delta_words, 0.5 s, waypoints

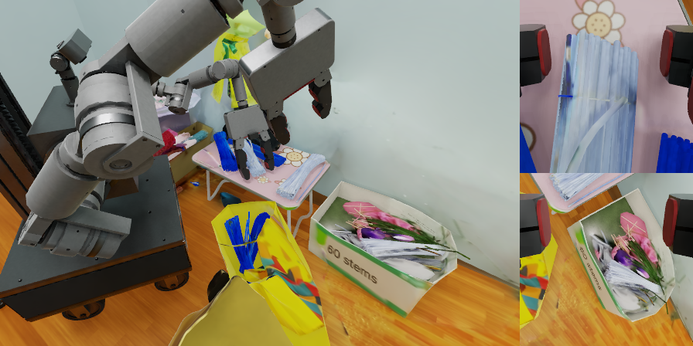R 111 355 639, 25 84 49, 83 -44 33, 106. L -8 769 944, 20 92 -33, -89 3 -45, 106. Camera 1138, 0 64 77, 100 0 0

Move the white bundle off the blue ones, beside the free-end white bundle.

R right 2 up 3 tipaway 0 L left 9 down 3 away 23 tipaway 2 cw 3 tipleft 2
